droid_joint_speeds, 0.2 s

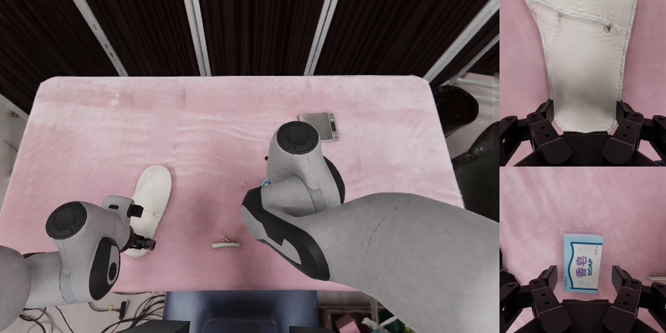R joints 0 8 19 -143 -7 151 99, 448 -101 98, 1 -1 -100, -86 50 -1, 64. L joints 12 3 -4 -171 -1 174 -29, 302 291 23, -1 -1 -100, -13 -99 1, 69. Camera 223 -26 854, 36 1 -93, 4 -100 0

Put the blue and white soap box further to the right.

[0.01, 0.10, -0.01, 0.03, -0.04, 0.05, 0.01, 0.00, -0.05, 0.18, 0.11, 0.04, 0.25, 0.14, -0.19, 0.65]
